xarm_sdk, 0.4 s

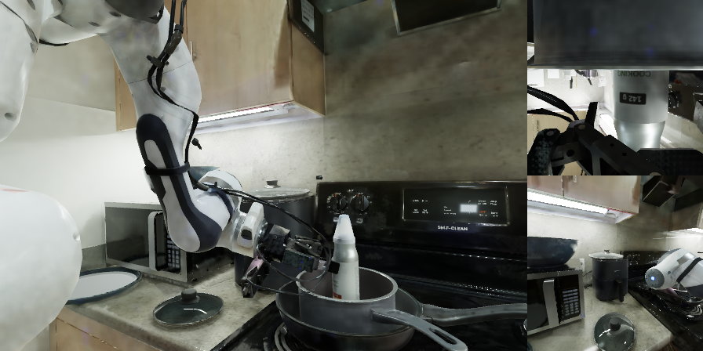R 549 -136 139, 28 -93 -25, 96 29 -1, 87. Camera -26 -313 318, 85 52 0, 52 -85 -3
arm.set_servo_cartesian([549.1, -135.9, 138.8, -178.4, 75.7, 108.3])
arm.set_gripper_position(845)

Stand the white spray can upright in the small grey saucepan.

arm.set_servo_cartesian([528.5, -74.2, 164.1, -179.0, 75.8, 106.6])
arm.set_gripper_position(847)
